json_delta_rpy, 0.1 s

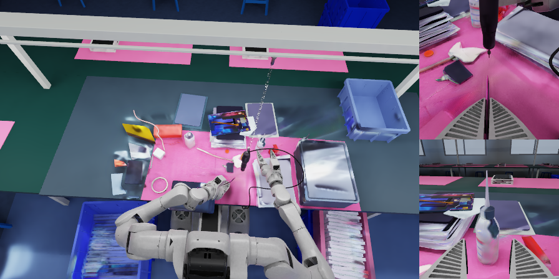R 576 -291 96, 93 14 -35, 15 -99 0, 68. L 392 -85 40, 50 -49 -72, -70 -72 0, 3. Camera -104 -6 1400, 50 2 -87, 6 -100 1

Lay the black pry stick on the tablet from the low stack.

{"right": {"grip": 0.58}, "left": {"position": {"x": -6.9, "y": 11.4, "z": 1.7}, "rotation": {"roll": 0.0, "pitch": 0.1, "yaw": -1.5}, "grip": 0.00}}
